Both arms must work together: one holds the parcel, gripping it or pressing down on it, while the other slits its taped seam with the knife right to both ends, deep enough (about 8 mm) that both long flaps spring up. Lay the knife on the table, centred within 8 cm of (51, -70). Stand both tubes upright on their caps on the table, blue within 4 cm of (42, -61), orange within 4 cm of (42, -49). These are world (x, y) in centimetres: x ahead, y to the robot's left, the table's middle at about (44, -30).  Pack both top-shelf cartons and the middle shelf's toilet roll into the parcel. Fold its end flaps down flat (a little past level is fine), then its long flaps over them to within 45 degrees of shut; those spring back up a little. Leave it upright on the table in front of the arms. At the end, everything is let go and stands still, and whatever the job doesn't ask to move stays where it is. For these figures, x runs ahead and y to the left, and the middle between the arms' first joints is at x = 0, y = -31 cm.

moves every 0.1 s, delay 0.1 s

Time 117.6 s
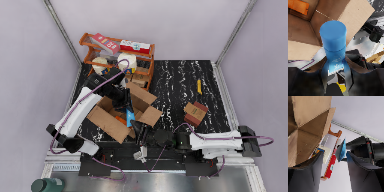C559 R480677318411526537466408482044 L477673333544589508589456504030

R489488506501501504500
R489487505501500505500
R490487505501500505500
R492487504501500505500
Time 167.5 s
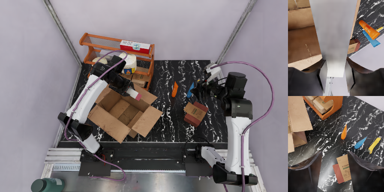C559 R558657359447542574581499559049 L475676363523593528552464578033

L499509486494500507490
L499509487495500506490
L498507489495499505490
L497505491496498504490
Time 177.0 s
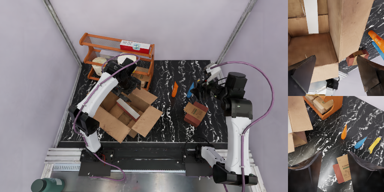C559 R558657359447542574581499559049 L478686366507597524555476580086

L515482545519490497500
L517479548521490495500
L518478551523489494500
L517479548521490494500
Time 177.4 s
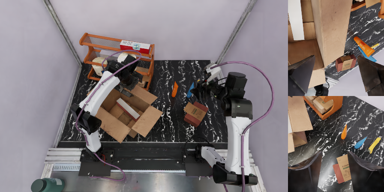C559 R558657359447542574581499559049 L481682376506592538548464580088

L518477552522489493500
L519475554524488492500
L517477549521489493500
L517475551523488491500
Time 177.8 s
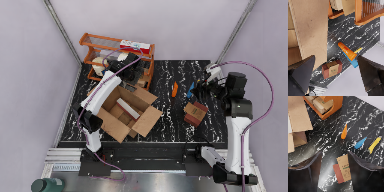C559 R558657359447542574581499559049 L485678388506583555539447576088

L517474553523488490500
L515476548521489491500
L516476550521488491500
L517477552522487490500
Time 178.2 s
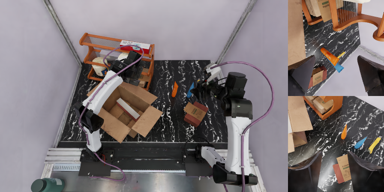C559 R558657359447542574581499559049 L487674397505574567530435570088

L515478546520489491500
L515472548521489489500
L513470546521489489500
L513471546521489488500
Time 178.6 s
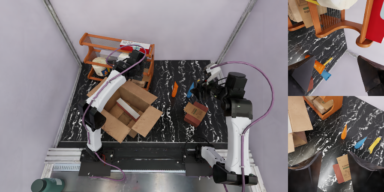C559 R558657359447542574581499559049 L490672407503564577520425562088

L510474537517491490500
L509472532516492491500
L507471529515493491500
L507471529514493491500
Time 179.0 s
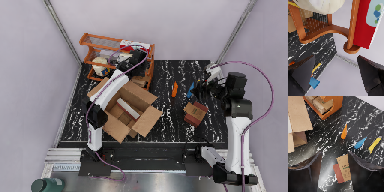C559 R558657359447542574581499559049 L493670415501556583512418555088

L507474527513493492500
L506476524512494493500
L505478521511494493500
L505479520510495494500
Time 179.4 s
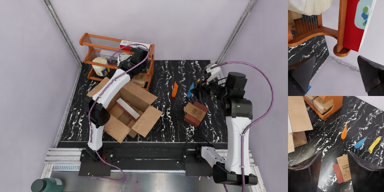C559 R558657359447542574581499559049 L494668419499550587507414550088

L505478520511495493500
L505478519510496494500
L504481516509496494500
L503483514508497495500
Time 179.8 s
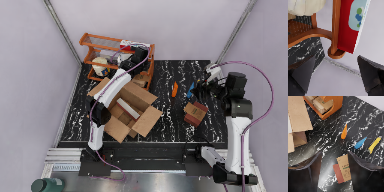C559 R558657359447542574581499559049 L495666422498547588504412547088

L502484512507497496500
L502485510507498496500
L502486510506498496500
L502486510506498496500
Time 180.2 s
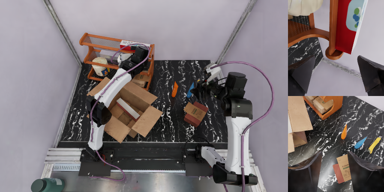C559 R558657359447542574581499559049 L495665423498545589502411545088

L502488508505498497500
L501491506503498498500
L500494503
L499497501
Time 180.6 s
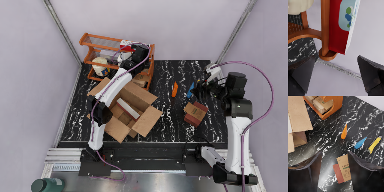C559 R558657359447542574581499559049 L495662425498541591499409541088

hold
L499502499
L500502499
L500502499
L499502499
L500502499
L500503499
L500502499
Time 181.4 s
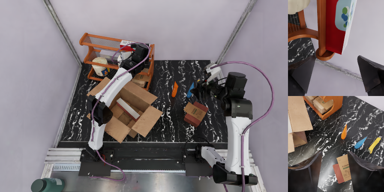C559 R558657359447542574581499559049 L495661425497541591499409540088

L500502499
hold
hold
hold
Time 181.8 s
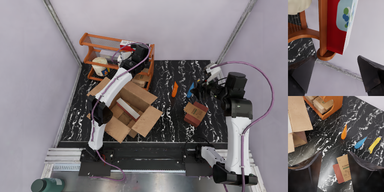C559 R558657359447542574581499559049 L495662425497541591499409541088

hold
L500503503504494501500
L499506505507487502500
L499506505507487502500
L501510504505489502500
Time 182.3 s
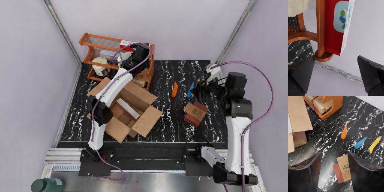C559 R558657359447542574581499559049 L495660426492538592497407538088

L500515509502493502500
L498516515501495501500
L499516520
L499511523
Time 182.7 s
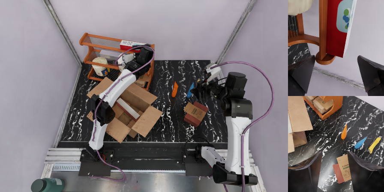C559 R558657359447542574581499559049 L496664427486536592497407536088

L498503524503499499500
L495499525503499499500
L494500526
L496502525
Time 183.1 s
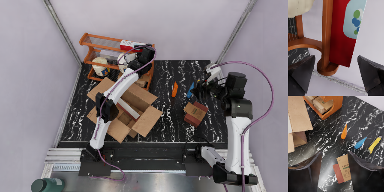C559 R558657359447542574581499559049 L497667433485535592496406535088

L498506517
L498508513
L497508510
L498507510
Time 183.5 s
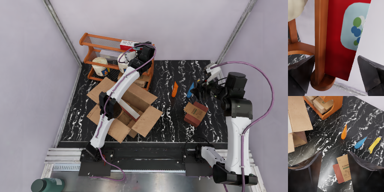C559 R558657359447542574581499559049 L497668439484533593494406533088

L497507509
L497509507498502502500
L497512505498502502500
L497512505498502502500
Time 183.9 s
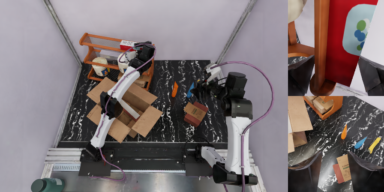C559 R558657359447542574581499559049 L497669440484533593494406533088

L498514506498502502500
L497512505
L497511505
L497512505
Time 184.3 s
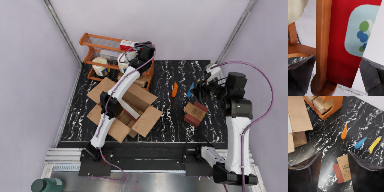C559 R558657359447542574581499559049 L497670441484534593494406533088

L497509504
L497508504
L497506503
L497505501
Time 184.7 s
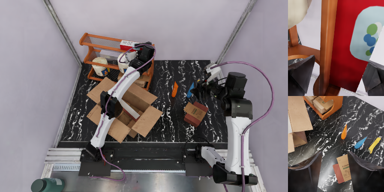C559 R558657359447542574581499559049 L497671442485533593495406533088

L497504499
L497504498
L497504497
L498504497
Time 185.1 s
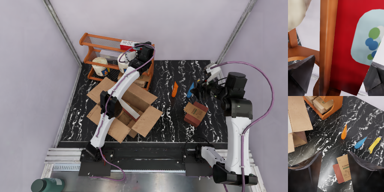C559 R558657359447542574581499559049 L497672443486533593495406533088

L498504497
L498504498
L498503498
L498503498
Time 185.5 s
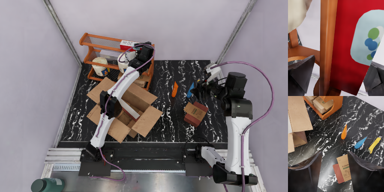C559 R558657359447542574581499559049 L497672442486533593496406533089

L498503499
L499503499
L499503500
L500502500
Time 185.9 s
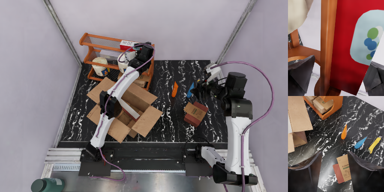C559 R558657359447542574581499559049 L497672442486534593496406534089

hold
L498501495500502500500
L497501490500504500500
L496502485500506500500
L498502485501508500500
L501503488501509499500
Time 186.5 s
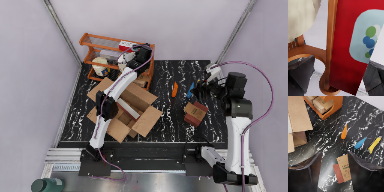C559 R558657359447542574581499559049 L494671438487535593497406535089

L503504488501510499500
L503504486501510500500
L503505484500511501500
L505506487500509502500
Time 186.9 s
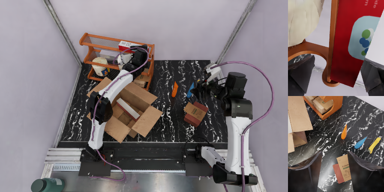C559 R558657359447542574581499559049 L492670434494533594497406533090

L507507491499508502500
L509503496499506502500
L510497500499505502500
L510489501499505502500
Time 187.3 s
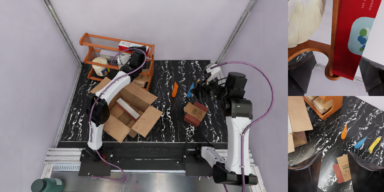C559 R558657359447542574581499559049 L491670431497533594499406533089

L511480502499505501500
L512482504501504500500
L512483506503503498500
L511485506505503497500
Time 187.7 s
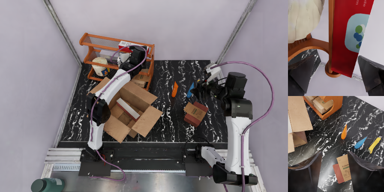C559 R558657359447542574581499559049 L492669430497539592504408539089

L511484506506503496500
L511484507507503496500
L511484507507503496500
L511484507507502496500
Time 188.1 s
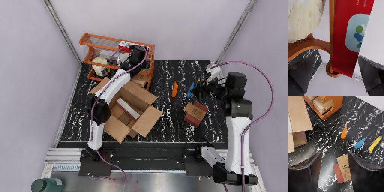C559 R558657359447542574581499559049 L492670430497540592505408540089

L510484506506502496500
L507484504506501496500
L505485502505501496500
L503487501504500497500
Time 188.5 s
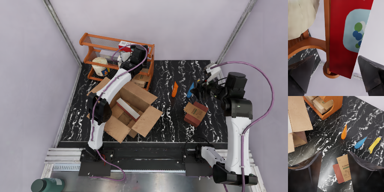C559 R558657359447542574581499559049 L494669432500537593504407537089

L501490500503500498500
L500493499
L498496499
L498498498
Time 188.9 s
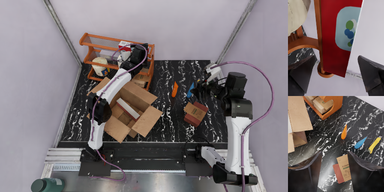C559 R558657359447542574581499559049 L494666433501534594502406534089

L498499498
L498499498
L498499498
L498499498
L499499498
L498499498
L498499498
L498499498
L499500498
L499502499
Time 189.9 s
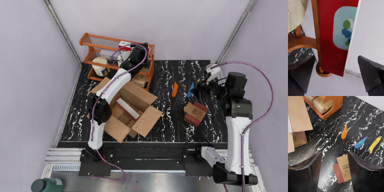C559 R558657359447542574581499559049 L494665433501534594501406534089

L499504500
L499506500
L500506500
L500505500
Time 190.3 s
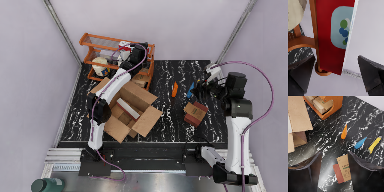C559 R558657359447542574581499559049 L494665432501534594501406534089

hold
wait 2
L500505506496494502500
L500508510494489503500
L501506511494489502500
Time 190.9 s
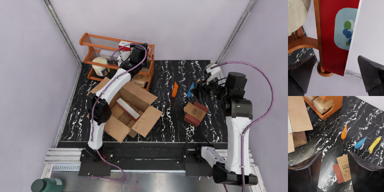C559 R558657359447542574581499559049 L493665433499535594502406535089

L503518509494492502500
L503526506494494502500
L503524505495495502500
L505519506497496501500
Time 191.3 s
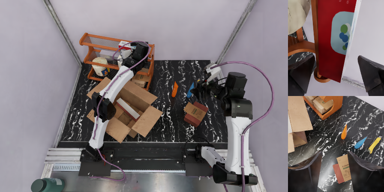C559 R558657359447542574581499559049 L493666435491539592501408539089

L506518506
L507517505
L507516505
L508516504
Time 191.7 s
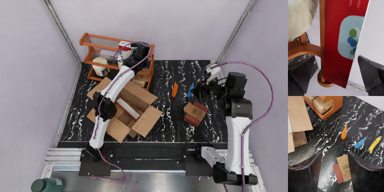C559 R558657359447542574581499559049 L492668435489540591500408540089

L508516504
L508514504
L508513504
L508512504
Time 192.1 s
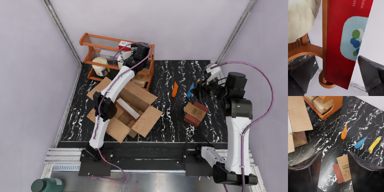C559 R558657359447542574581499559049 L492669435488540591500409541089

L508513504
L506513504
L502508503
L499504501
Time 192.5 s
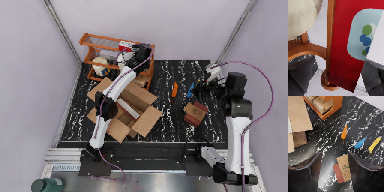C559 R558657359447542574581499559049 L494671436488540591499408540089

L499503500
L499503499
L499503499
L499503499
L499503499
L499503499
L499503499
L499503499
L499503499
L499503500
L499503499
L499503499
L499503499
L499503500
L499503500
L499502500
L498503496499504501500
L497502492500507501500
L497503488499510501500
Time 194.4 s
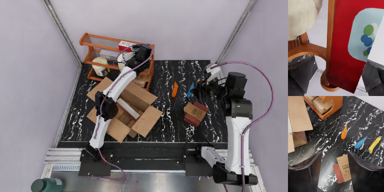C559 R558657359447542574581499559049 L494671437489539592499408539089

L497501484498512502500
L498502487497510503500
L498503487497510503500
L498504487497510503500
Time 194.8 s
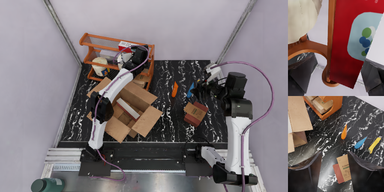C559 R558657359447542574581499559049 L494671434496537593500407537089

L497504486497510503500
L496504484497511504500
L497506484497511505500
L497506487497509504500
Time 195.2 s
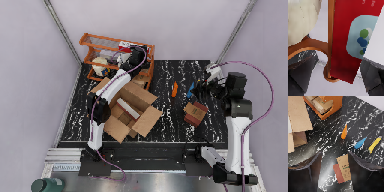C559 R558657359447542574581499559049 L493670432502536593502407536089

L498506491497507504500
L499507494497505504500
L499508494497504504500
L499508495497504504500
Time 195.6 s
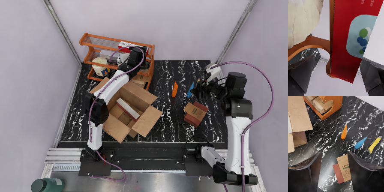C559 R558657359447542574581499559049 L493670431505537593504407537089

L499508495497504504500
L500507495497503503500
L500506495497502503500
L500506496497502502500
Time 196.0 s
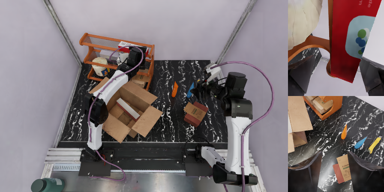C559 R558657359447542574581499559049 L492670430507537593506407536089

L500506497497501502500
L501506498
L501506498
L501506498
